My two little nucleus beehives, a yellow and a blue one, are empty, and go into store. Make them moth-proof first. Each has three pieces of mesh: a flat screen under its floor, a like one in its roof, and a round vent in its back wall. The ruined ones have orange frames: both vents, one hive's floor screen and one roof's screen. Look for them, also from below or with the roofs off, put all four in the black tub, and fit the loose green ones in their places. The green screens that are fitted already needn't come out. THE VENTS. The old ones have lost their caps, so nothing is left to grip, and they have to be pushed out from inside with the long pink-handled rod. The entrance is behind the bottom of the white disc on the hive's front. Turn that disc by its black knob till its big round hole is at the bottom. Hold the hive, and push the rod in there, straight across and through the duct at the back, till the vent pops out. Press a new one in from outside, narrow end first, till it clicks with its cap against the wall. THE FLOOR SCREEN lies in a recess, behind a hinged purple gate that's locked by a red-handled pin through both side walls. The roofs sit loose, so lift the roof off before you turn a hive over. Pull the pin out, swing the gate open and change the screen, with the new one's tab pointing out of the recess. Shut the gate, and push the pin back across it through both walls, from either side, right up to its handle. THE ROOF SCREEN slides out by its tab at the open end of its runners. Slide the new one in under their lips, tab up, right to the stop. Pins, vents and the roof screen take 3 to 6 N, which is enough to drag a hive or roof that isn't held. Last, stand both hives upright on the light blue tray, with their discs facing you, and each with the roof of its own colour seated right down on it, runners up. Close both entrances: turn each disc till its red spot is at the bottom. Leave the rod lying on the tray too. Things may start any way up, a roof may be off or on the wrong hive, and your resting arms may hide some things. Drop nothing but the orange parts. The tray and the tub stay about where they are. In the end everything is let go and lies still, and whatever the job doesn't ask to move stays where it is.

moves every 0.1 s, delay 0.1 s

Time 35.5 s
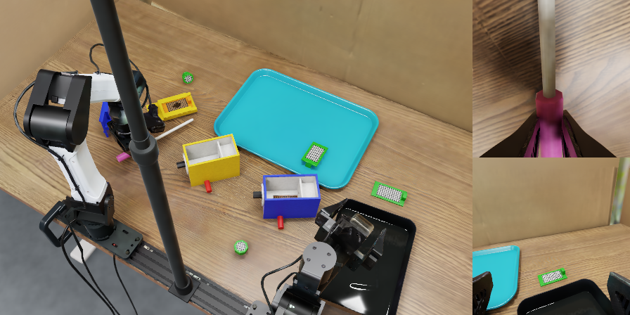C557 R564719356566502575574509434090 L428762425496600497560500420017

L503497500
L503497500
L503497501
L503497501
L503497501
L502497501
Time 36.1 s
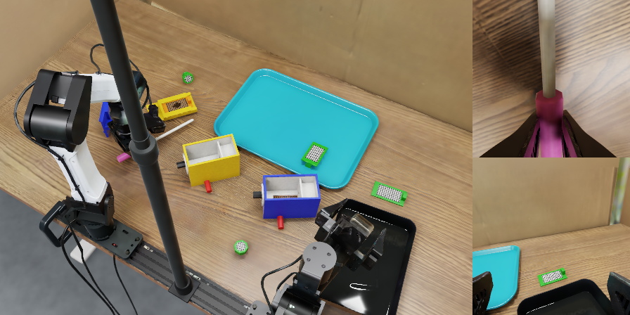C557 R564719356566502575574509434090 L428762424496600497560500420017

L502497501
L501497501
L501498502
L501498502
L501498502
L500498502
L500498502
